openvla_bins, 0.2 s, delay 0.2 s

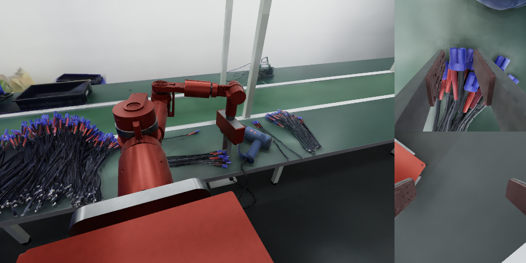R 433 572 -25, 15 81 56, 83 21 -52, 94. L 136 83 874, 0 82 58, 36 54 -76, 28. Base. Head 72 34. Camera 609, 0 -81 -58

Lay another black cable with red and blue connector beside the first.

128 128 128 128 128 128 255 128 131 130 128 129 128 75 128 128 128 128 128
